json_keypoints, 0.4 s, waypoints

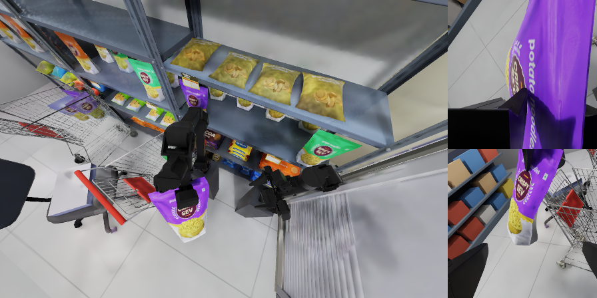R -87 -96 312, -58 74 -34, 80 46 -38, 85. L -207 133 300, -52 -14 -84, 53 71 -45, 16. Camera -213 -17 815, 43 19 -89, 45 -89 3
{"right": {"points": [-17.4, -184.5, 352.6, -129.5, -119.8, 331.8, -44.7, -71.7, 291.7]}, "left": {"points": [-144.6, 150.4, 401.1, -197.8, 146.2, 292.1, -217.1, 120.5, 308.4]}}

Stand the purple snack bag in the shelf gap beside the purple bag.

{"right": {"points": [-17.6, -184.3, 352.5, -129.7, -119.6, 331.7, -44.8, -71.5, 291.6]}, "left": {"points": [-125.1, 106.7, 394.7, -169.0, 81.6, 285.0, -188.9, 66.5, 300.2]}}
